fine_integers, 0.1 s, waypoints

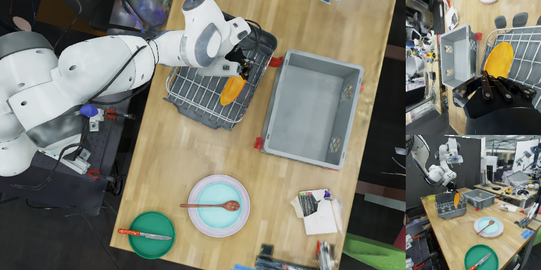R 600 352 208, 56 -22 -80, -82 -1 -57, 3. Camera 523 59 1207, -1 6 -100, 97 24 0
59990,35175,20846,-18890,19958,-8308,261

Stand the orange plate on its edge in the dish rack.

59853,35019,20964,-18782,19986,-8490,2671
